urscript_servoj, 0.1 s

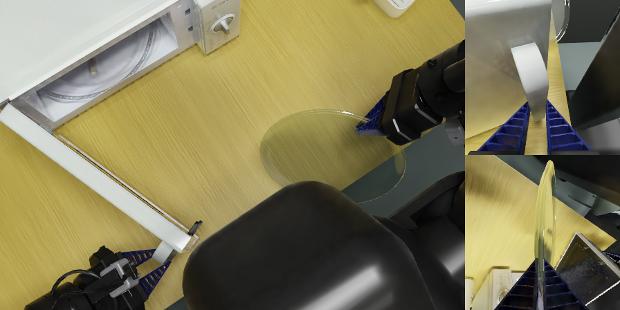R joints 18 -151 41 -138 -46 -33 138, 179 -283 204, 9 45 -89, -57 76 32, 8. L joints -31 88 -70 -125 -33 -24 22, 189 102 136, -1 -86 -51, -100 2 -1, 23. Camera 131 0 1116, 14 -9 -99, -56 -83 0
servoj([0.3091, -2.6397, 0.7149, -2.4040, -0.7949, -0.5813, 2.4030]) # right
rq_move(236) # right
servoj([-0.5395, 1.5281, -1.2167, -2.1806, -0.5790, -0.4261, 0.3857]) # left
rq_move(199) # left

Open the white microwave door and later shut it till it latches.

servoj([0.3474, -2.5888, 0.7482, -2.4036, -0.8884, -0.6195, 2.4056]) # right
rq_move(255) # right
servoj([-0.5277, 1.5452, -1.1942, -2.1440, -0.5518, -0.5056, 0.4318]) # left
rq_move(255) # left
